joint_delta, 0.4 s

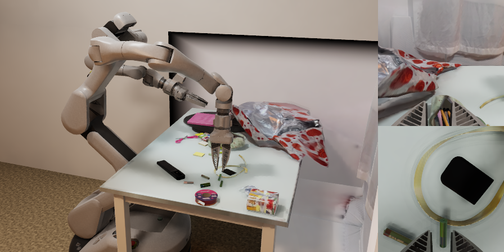R joints 47 -15 -127 -77 36 -46 55, 547 -144 50, 2 -18 -98, 99 11 0, 21. L joints 128 -3 -8 -163 -5 17 -5, 342 253 211, 93 -1 -36, -1 -100 1, 26. Camera 975 -1732 845, -32 88 -34, 94 34 0

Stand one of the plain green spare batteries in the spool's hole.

R498501499501497499502502 L500500500500500500500501
